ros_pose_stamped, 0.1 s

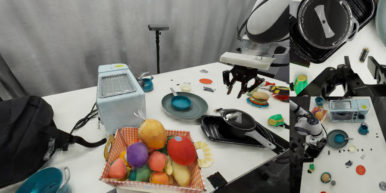R 528 -55 148, 1 3 -100, 100 -4 1, 36. Camera 413 511 434, 68 -50 -53, -62 -79 -6
pose: {position: {x: 0.5281, y: -0.0548, z: 0.1479}, orientation: {x: -0.721, y: -0.693, z: -0.015, w: 0.008}}
gripper: {position: 0.0359}

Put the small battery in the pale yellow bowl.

pose: {position: {x: 0.5657, y: -0.0878, z: 0.1139}, orientation: {x: -0.790, y: -0.613, z: 0.002, w: 0.003}}
gripper: {position: 0.0358}
